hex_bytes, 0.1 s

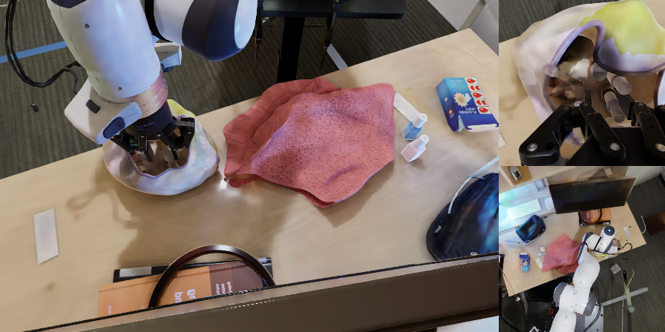R -155 527 295, -2 100 1, 100 2 7, 43. Camera 607, 1 89 45, 100 -1 0

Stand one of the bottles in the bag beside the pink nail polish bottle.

7FE80680080080080084A
